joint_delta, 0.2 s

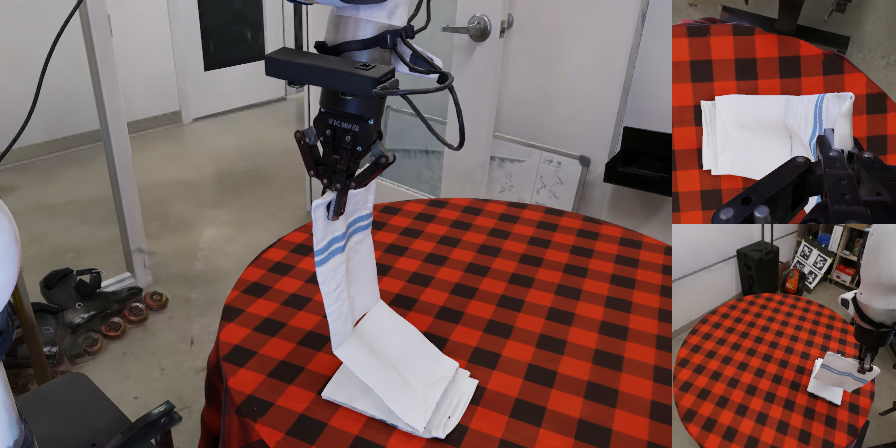R joints 8 2 -2 -131 2 118 -8, 443 57 271, -26 0 -96, -22 97 6, 4. Camera -20 -396 581, 64 62 -45, 69 -72 0

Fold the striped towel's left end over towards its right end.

R435585460548591488319496
